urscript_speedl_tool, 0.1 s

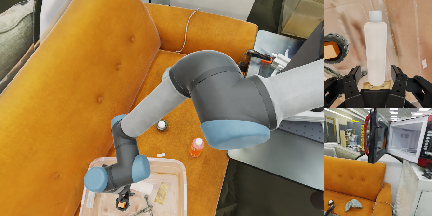R -115 1022 145, 30 95 7, 30 -17 94, 55. Camera 1102, 0 90 44, 100 0 0

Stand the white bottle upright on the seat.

speedl(in_tool([0.013, -0.002, 0.044, 0.00, 0.00, 0.00]), a=5)
rq_move(90)
